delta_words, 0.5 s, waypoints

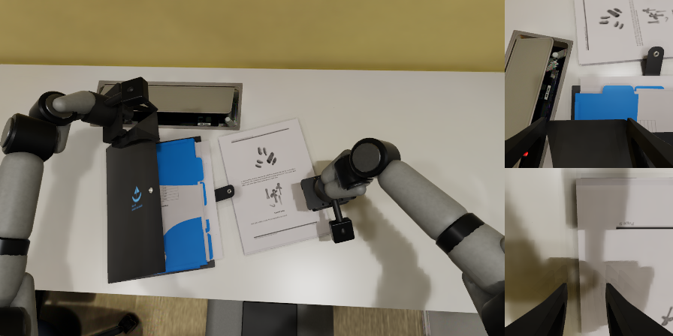R 126 769 164, 0 100 0, -97 0 -23, 31. L -237 630 295, 63 77 9, 14 0 -99, 65. Camera 801, -4 95 30, 100 5 0

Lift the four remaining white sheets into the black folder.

R left 59 up 17 near 5 tipaway 0 open 1 L right 0 tipaway 0 close 11
